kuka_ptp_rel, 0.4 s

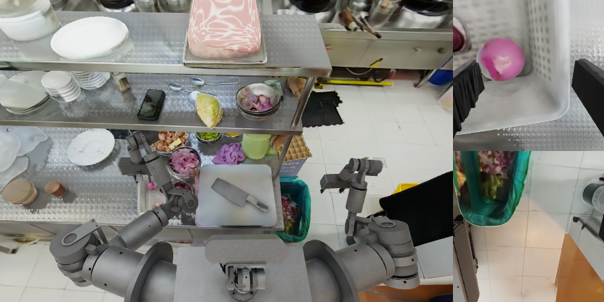R joints 120 -59 -71 -103 9 139 -8, 415 -545 -23, 1 -5 -100, 1 -100 5, 96. L joints 23 114 -120 -91 80 134 -144, 428 452 102, -10 10 -99, -6 99 11, 59. Camera -102 37 1184, 55 -1 -84, -1 -100 0

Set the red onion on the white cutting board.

L: PTP_REL {A1 -3.04, A2 -0.26, A3 -4.66, A4 4.44, A5 0.61, A6 1.30, A7 -14.71}
L: GRIP(58.6)
